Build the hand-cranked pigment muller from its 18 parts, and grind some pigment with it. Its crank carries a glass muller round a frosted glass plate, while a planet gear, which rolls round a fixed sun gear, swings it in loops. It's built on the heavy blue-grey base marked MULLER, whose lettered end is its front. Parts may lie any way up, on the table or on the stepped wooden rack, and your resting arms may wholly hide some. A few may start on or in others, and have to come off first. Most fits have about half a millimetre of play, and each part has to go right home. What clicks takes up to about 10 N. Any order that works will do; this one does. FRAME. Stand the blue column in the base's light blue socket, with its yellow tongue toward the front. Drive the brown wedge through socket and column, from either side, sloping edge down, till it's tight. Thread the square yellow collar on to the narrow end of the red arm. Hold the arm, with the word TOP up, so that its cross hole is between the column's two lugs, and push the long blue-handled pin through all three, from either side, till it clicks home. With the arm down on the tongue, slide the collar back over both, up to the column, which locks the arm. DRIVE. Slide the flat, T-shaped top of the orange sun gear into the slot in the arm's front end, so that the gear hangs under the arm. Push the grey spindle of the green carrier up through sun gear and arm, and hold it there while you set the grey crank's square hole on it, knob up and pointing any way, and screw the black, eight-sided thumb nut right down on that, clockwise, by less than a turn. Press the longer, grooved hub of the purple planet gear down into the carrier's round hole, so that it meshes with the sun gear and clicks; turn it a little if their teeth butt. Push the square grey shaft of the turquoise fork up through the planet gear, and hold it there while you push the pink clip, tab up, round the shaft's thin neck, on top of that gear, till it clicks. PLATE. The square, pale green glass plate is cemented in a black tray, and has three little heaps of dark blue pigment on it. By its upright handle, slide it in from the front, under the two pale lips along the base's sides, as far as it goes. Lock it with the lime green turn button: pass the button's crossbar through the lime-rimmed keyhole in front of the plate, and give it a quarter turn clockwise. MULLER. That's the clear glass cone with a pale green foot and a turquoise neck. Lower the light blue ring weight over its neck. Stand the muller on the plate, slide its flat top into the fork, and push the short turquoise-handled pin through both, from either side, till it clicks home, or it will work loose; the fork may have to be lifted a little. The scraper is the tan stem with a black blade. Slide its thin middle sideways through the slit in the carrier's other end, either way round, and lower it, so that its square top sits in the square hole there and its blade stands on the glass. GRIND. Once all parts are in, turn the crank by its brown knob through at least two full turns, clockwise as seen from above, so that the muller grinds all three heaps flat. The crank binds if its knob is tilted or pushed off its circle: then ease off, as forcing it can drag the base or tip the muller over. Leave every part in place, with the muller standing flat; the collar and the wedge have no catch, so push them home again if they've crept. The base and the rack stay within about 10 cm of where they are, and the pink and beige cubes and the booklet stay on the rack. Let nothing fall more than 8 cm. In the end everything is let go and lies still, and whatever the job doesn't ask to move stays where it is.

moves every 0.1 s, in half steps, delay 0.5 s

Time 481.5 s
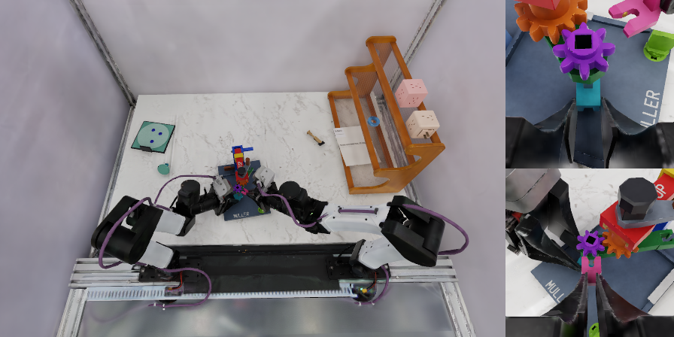C561 R493709343420528553556499583007 L484731349584532544545503411020

L501482506
L503478507
L504474508
L507472507
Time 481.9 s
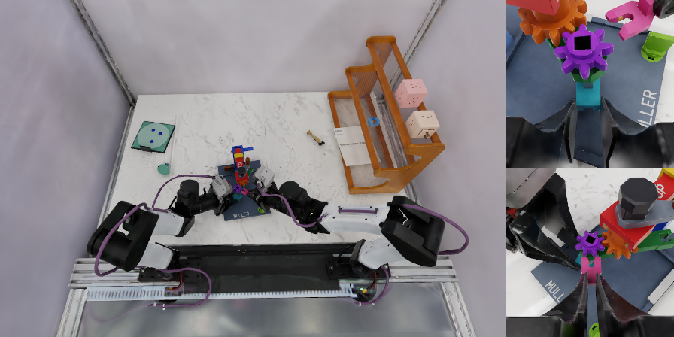C561 R493709343420528553556499583007 L483730349584533544545502411020

L509472508
L510466510
L500500500500500500490
hold
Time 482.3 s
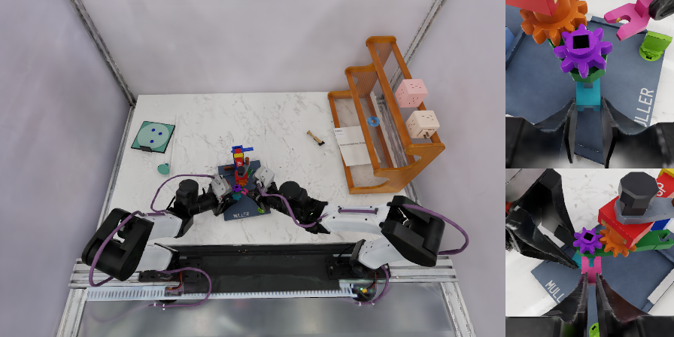C561 R493709343420528553556499583007 L482729348583534544547502412020

hold
hold
hold
L501500503498488496490
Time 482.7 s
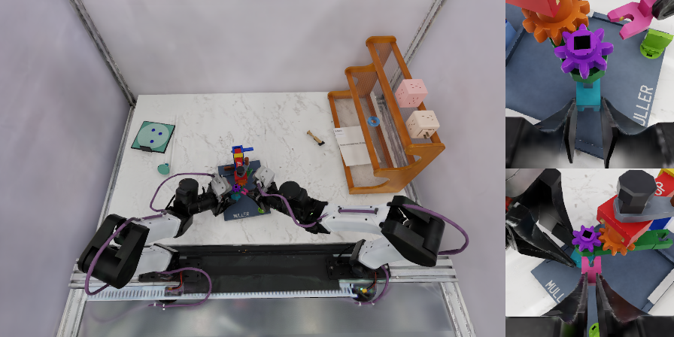C561 R493709343420528553556499583007 L482728348582537545548500412020

L499500504494476491490
L497498508495484494490
L500494510495498494490
L500494510498512496490
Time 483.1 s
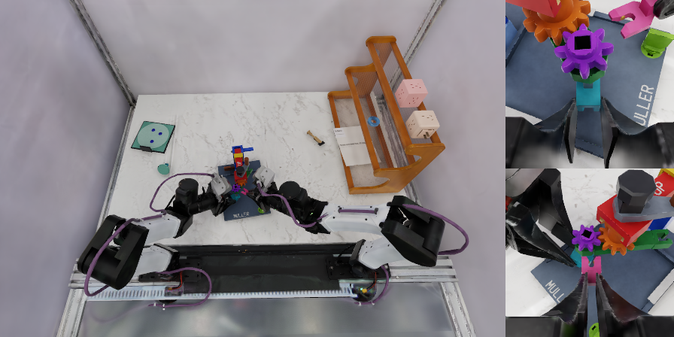C561 R493709343420528553556499583007 L482729348581537545548501412020

L504492508498522496490
L507488507501520496490
L510484507502516497490
L509486504501502498490
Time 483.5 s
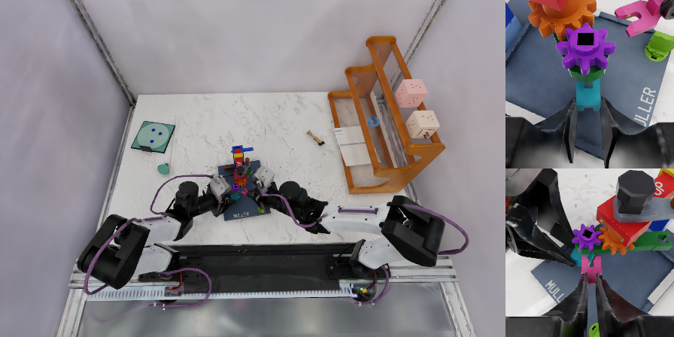C561 R493709343420528553556499583007 L481729348579535549553500415020

L509488504499490497490
L505488506498480499490
L501490506498472499490
L497490508498476499490
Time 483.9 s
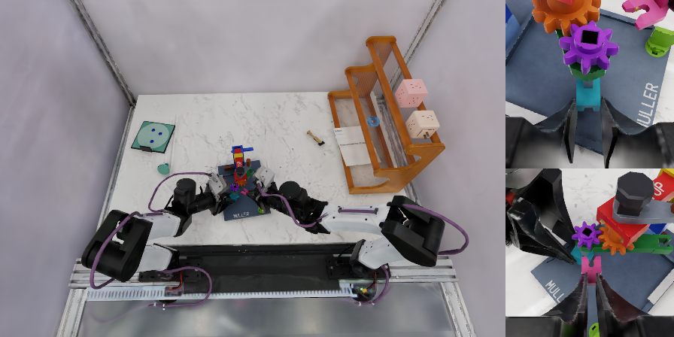C561 R493709343420528553556499583007 L480729349583535544548498412020

L496492509499482497490
L499492512499496497490
L500490510502508497490
L502488511502518497490
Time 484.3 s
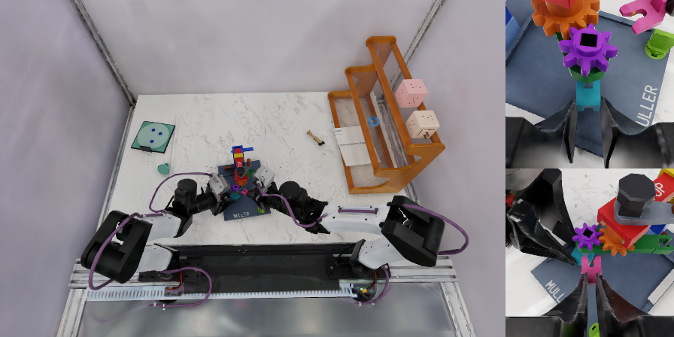C561 R493709343420528553556499583007 L481729348580535548552499415020

L506488509502526497490
L509486508502522497490
L509486508501516498490
L508486503500498500490
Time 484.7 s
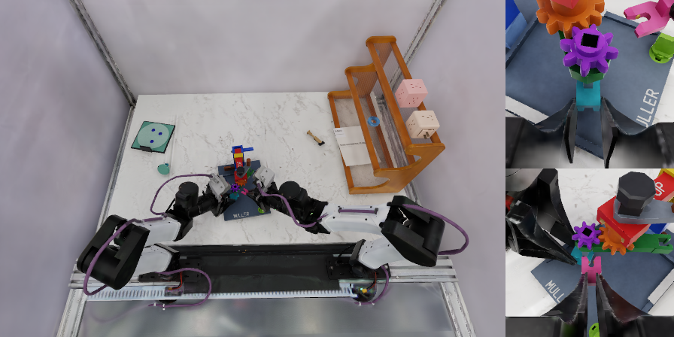C561 R493709343420528553556499583007 L481729349578536551555498417020

L507488500498484499490
L508488498497488498490
L505488496497496498490
L504490498
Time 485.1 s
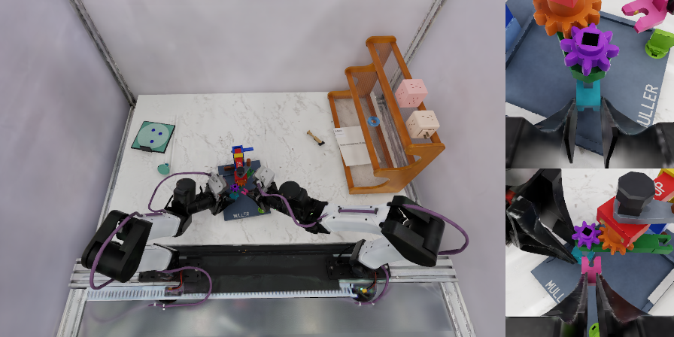C561 R493709343420528553556499583007 L481729349583535545548498412020

L504492498
L507494497
L506494499
L504494498
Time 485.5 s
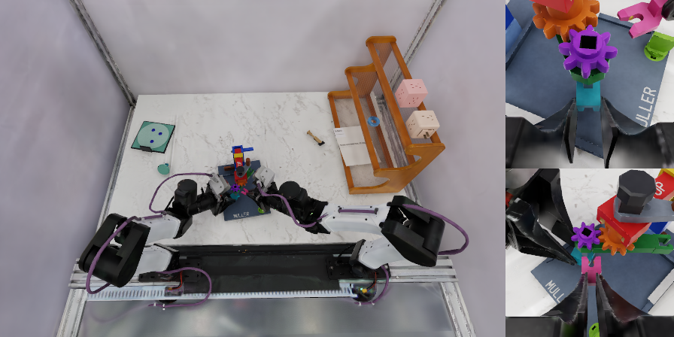C561 R493709343420528553556499583007 L481728349581535547551499414020

L504492498
L506494499
L506494499
L504494501
L504494501
L504494501
L504494501
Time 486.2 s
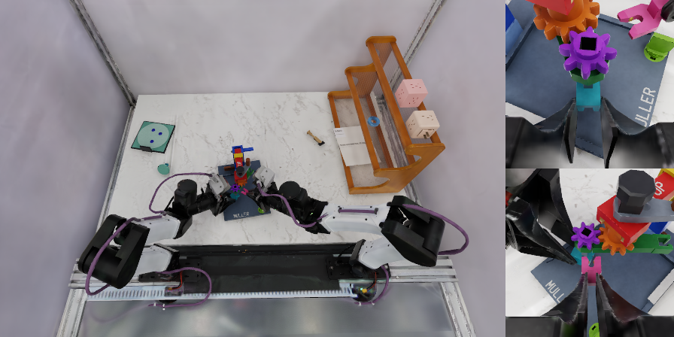C561 R493709343420528553556499583007 L481728348581535547551498414020

L502496501
L501496503
hold
hold
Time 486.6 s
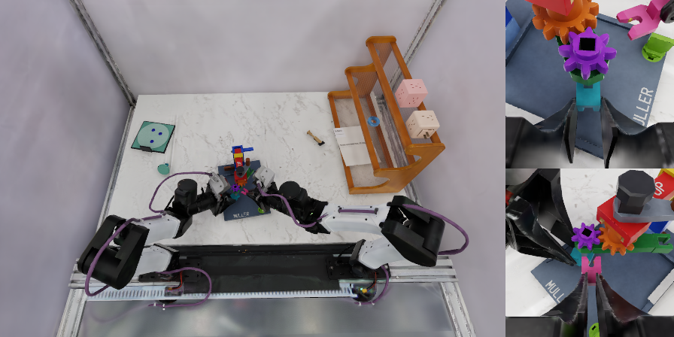C561 R493709343420528553556499583007 L481728348581535546551497414020

hold
hold
hold
L499494502
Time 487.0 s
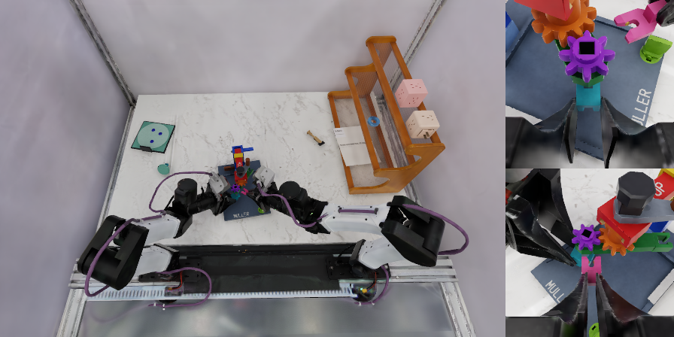C561 R493709343420528553556499583007 L482727348582535546550497414020

L499490502
L499484502
L499484502
L499488502
L497492501
L497496501495498504490
L496494499
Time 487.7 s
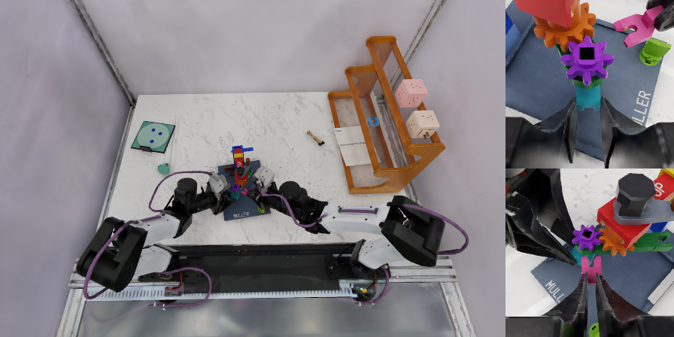C561 R493709343420528553556499583007 L482725348582534546550497413020

hold
L496504499
L497508501
L496506502
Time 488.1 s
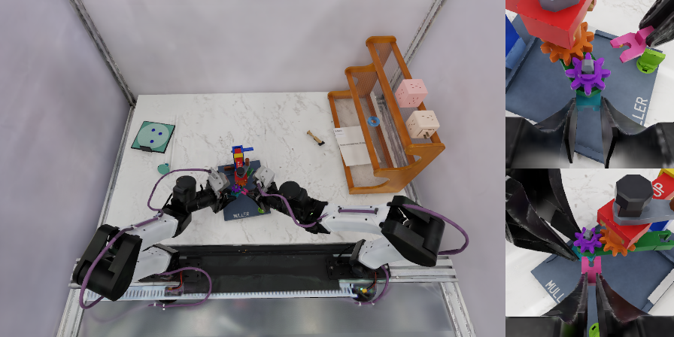C561 R493709343420528553556499583007 L482722349582533546549498413020

L496508502
L496508502
L496506502
L496506502
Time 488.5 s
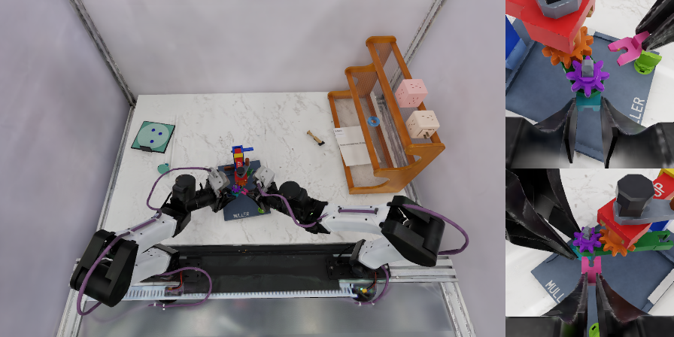C561 R493709343420528553556499583007 L482721349582533546549497413020

L496506502
L496506502
L496506502
L498504503
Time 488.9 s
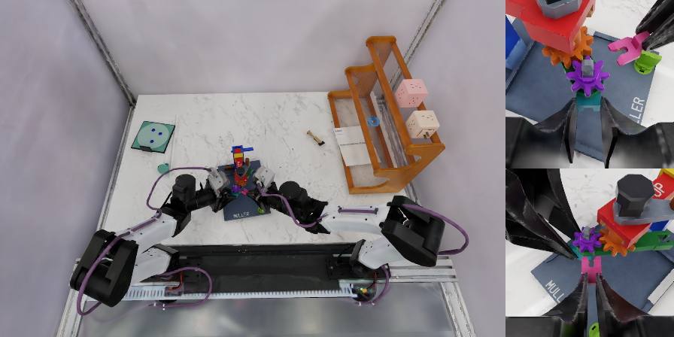C561 R493709343420528553556499583007 L482721349582534546549497413020

L499504502
L499504502
hold
R493496503498500499493
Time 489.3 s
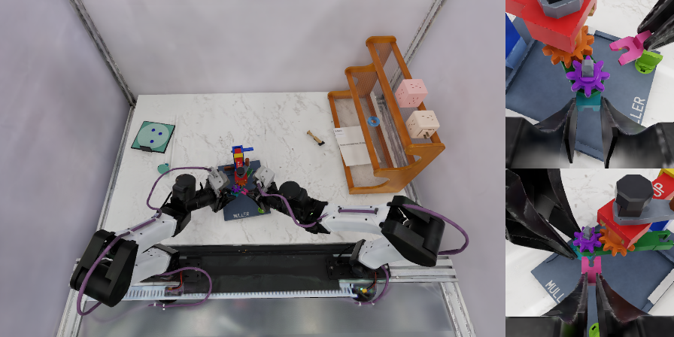C561 R493709343420528553556499583007 L482721349582534546550497413020

R487494505497500498493
R481492506495500497493 L500502500
R481492506495500497493
R484498506495500497493 L503502499501502498490
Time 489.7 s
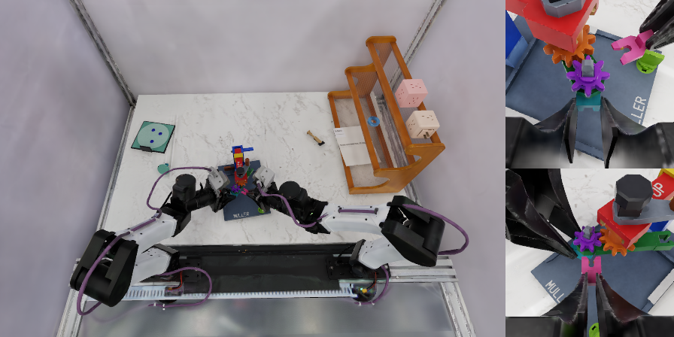C561 R493709343420528553556499583007 L482722349581535547551497414020

R488504506495500497493
R485506507495500497493
R484504509 L503496499
R485500507 L503494499
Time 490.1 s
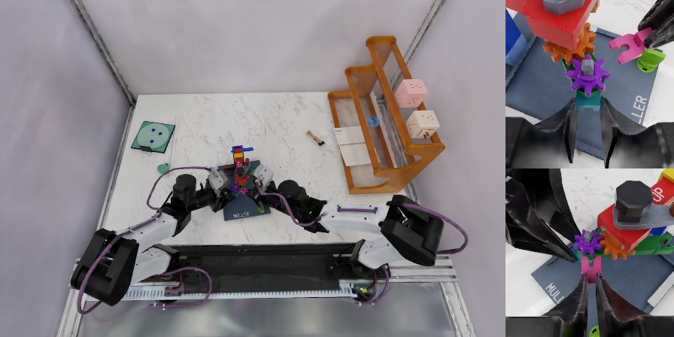C561 R492708344420528553555499583007 L482722349581535546551497414020

R488498506 L503494499
R492498504 L501496498
R492496504 L502496497
R493496503 L502498497
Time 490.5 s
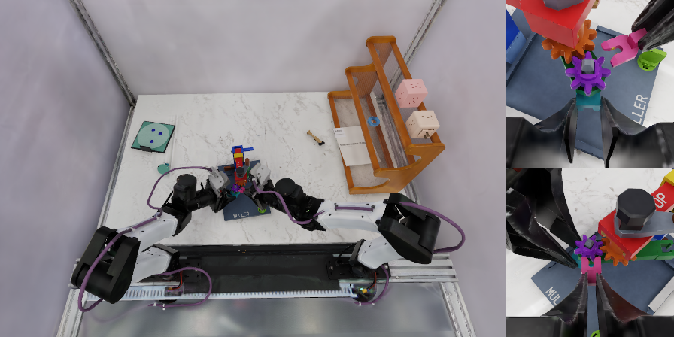C561 R490709345421529553555499583007 L482723349581536546551496414020

R492496502 L502500494
R494496501 L501500496
L501502496
L501502496
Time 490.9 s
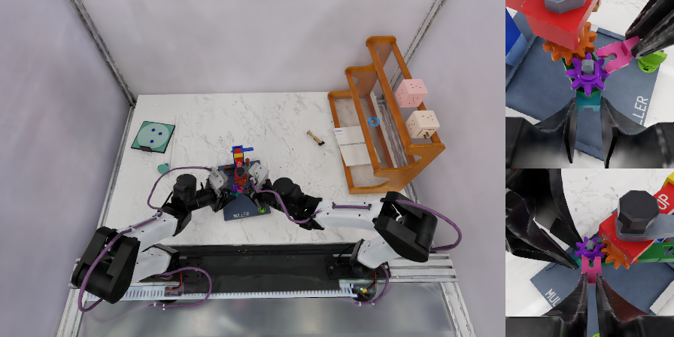C561 R490709345421530553555499583007 L482722349581535547551497414020

R501504498 L501504496
L499504497
L499504497
L499504497
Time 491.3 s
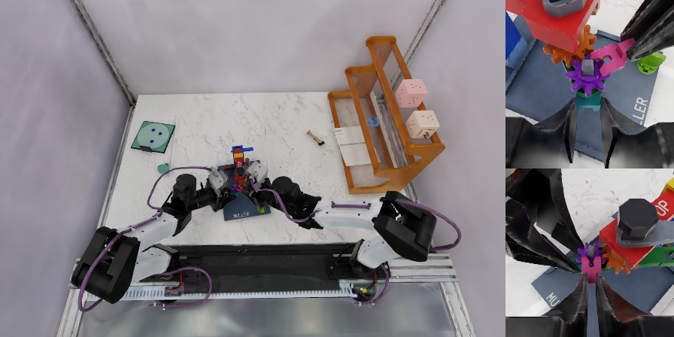C561 R489708346421530553556500583007 L482722349582534546550497414020

hold
hold
R498496499
R497496501
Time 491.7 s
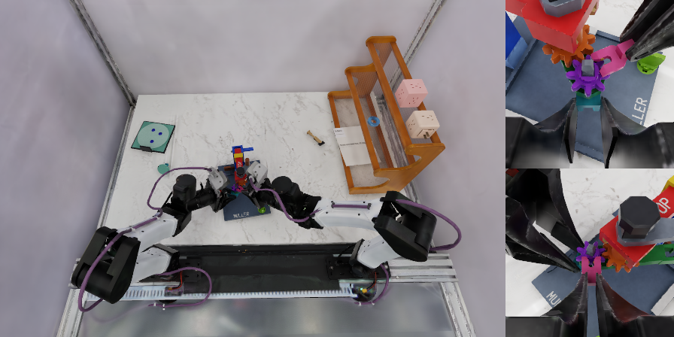C561 R489709346421531553556500583007 L482722349582534546550497413020

R493496503
R492498504
R491502506
R491502506
R491502506
R491498506
R493498507
R495498504
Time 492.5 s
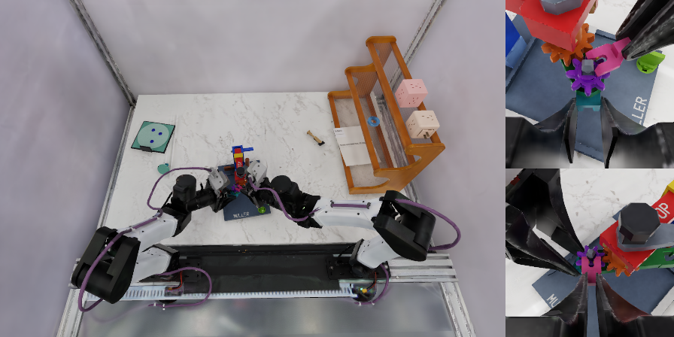C561 R488708346421530553556500583007 L482722349582534546550497413020

R495498504
R496498502
R498498503
R498498503
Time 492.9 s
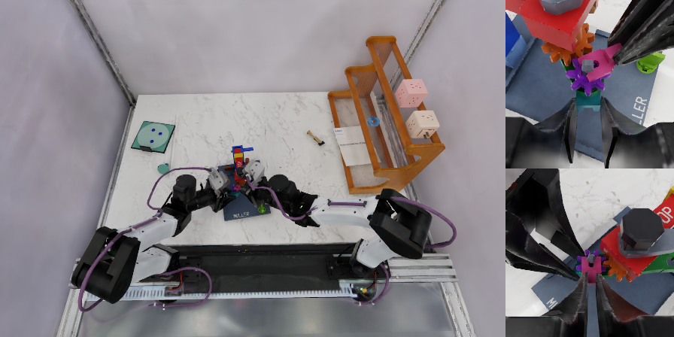C561 R487709347421531553556500583007 L482722349582534546550497414020

R496498502
R500500500
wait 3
R496492502502500504493
R491482506504500505493
R487474508506500509493
R484464513508500513493
R480456515509500516493
R477446516512500518493
R474438516512500521493
R473432518514500522493
R474432516514500522493
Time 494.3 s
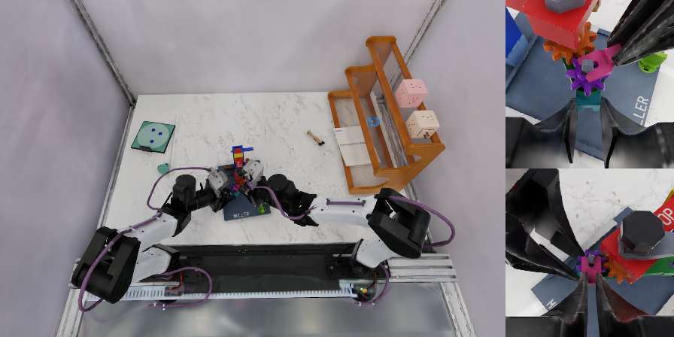C561 R486709347421531553556500583007 L482722349581534547551497414020

R475432515514500522493
R475432515514500522493
R477432516514500522493
R477432516514500522493
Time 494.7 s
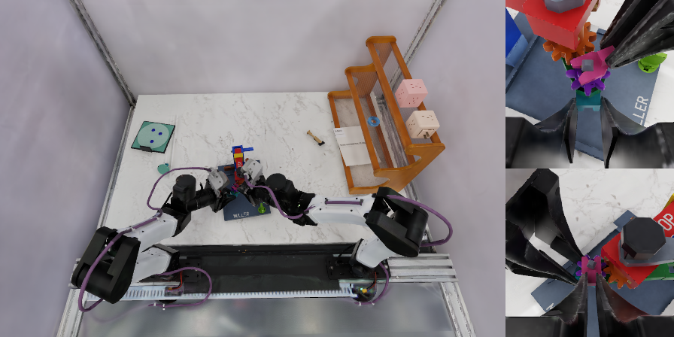C561 R485709348421530553556501583007 L482722349581534547551497414020

R477430516514500522493
R475432515514500522493
R475430515514500522493
R474428516515500525493
R473424518516500526493
R473420518516500526493
R471416517518500527493
R470414518517500529493
R470410518518500530493
R471406521520500531493
R469402520519500533493
R469404520519500533493
R467404519519500533493
R467404519519500533493
R469404520519500533493
R469404520519500533493
R469404520519500533493
R467404519519500533493
R469404520519500533493
R474420516516500526493
R480436511512500521493
R487448508510500517493
R491458506508500513493
R492466504506500512493
R492466504506500512493
R496472502506500509493
R499478502504500508493
R500484500504500505493
R503488499502500504493
R505494496502500501493
R505498496
R505498496500500500514 L501498498501502498514
R507498497500500500514 L501498498501502498514
R507496497502502501513 L501498498501502498513
R507496497 L494500508502494501500
R507498497 L490502515502490504500
R507498497 L490502515502490504500
R507498497 L490502515502490504500
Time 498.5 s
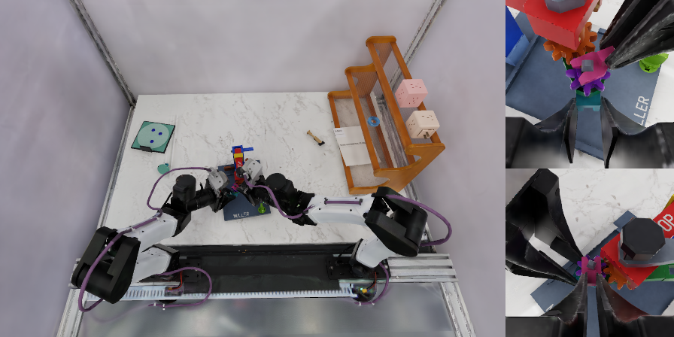C561 R485709348421530553556501583019 L483722348583534544548496412032

R507498497 L489502512502492504500
R507500497 L492502512502492501500
R507500497 L494500508
R504502498 L497500505
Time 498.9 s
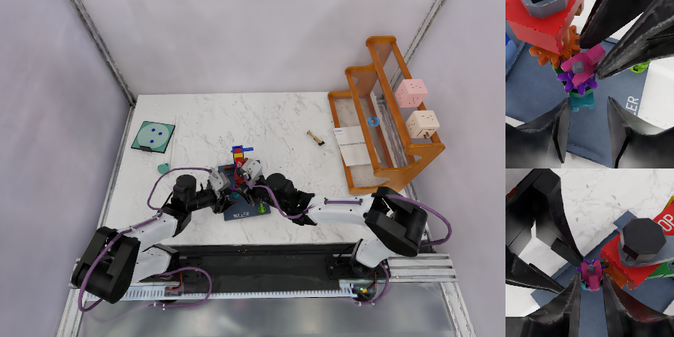C561 R485709348421530553556501583020 L483722347584533543547496412033

hold
hold
hold
hold
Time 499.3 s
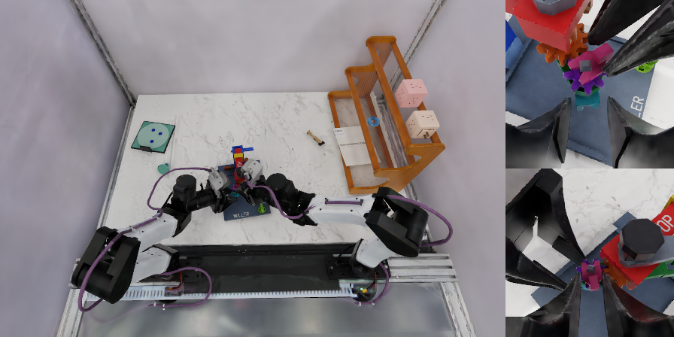C561 R486708348421529553556501583020 L482722349582534546549497413033

hold
hold
hold
hold
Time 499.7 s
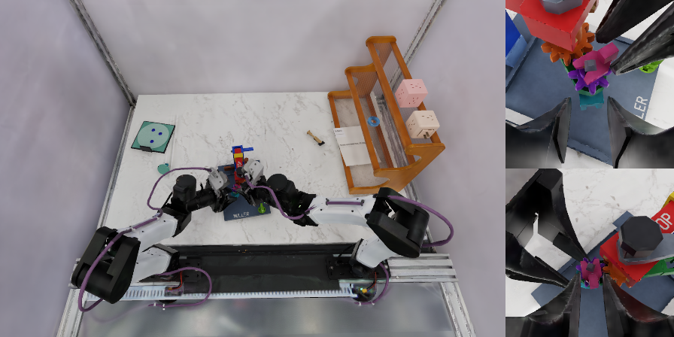C561 R486708348421529553556501583020 L482722349582534547550497414033

R507488493 L488490492
R516474487 L478482487
R528474481493508495508 L458474490499504509500
R537484475488516492508 L445476496496510517500
